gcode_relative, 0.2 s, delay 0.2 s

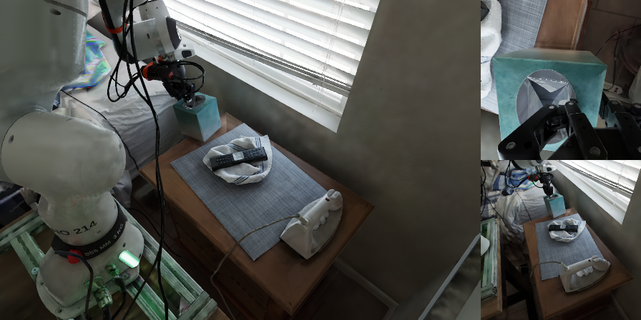R 483 309 107, 1 -22 -97, -17 96 -22, 28. Camera -24 -414 792, 49 44 -76, 67 -75 0

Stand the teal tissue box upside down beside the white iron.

G91 G1 X0.2 Y-0.8 Z4.8 A-1.2 B-0.1 C0.1 S27.5
